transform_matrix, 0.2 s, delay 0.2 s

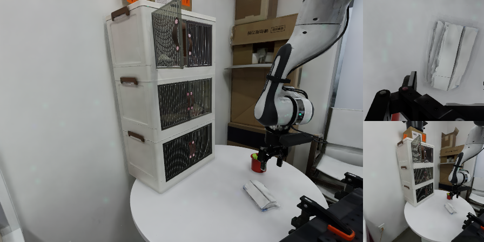R 455 -131 150, 0 5 -100, 10 99 5, 87. Camera 22 510 586, 85 -44 -29, -48 -88 -5
matrix: -0.995 0.100 -0.004 0.455 0.100 0.994 0.048 -0.131 0.009 0.047 -0.999 0.150; gripper: 0.087

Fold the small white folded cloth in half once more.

matrix: -0.995 0.102 0.001 0.459 0.102 0.994 0.046 -0.133 0.004 0.046 -0.999 0.149
